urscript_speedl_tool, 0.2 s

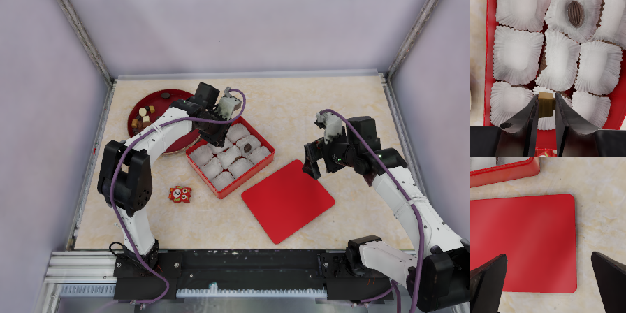R 215 792 422, -46 71 54, 84 14 53, 88. L -76 852 533, 40 87 30, 73 -11 -67, 16. Camera 959, -3 87 49, 100 3 0

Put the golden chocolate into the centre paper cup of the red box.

speedl(in_tool([0.000, 0.000, 0.000, 0.00, 0.00, 0.00]), a=5) # right
rq_move(1) # right
speedl(in_tool([-0.025, 0.045, 0.037, -0.03, -0.05, -0.01]), a=5) # left
rq_move(223) # left
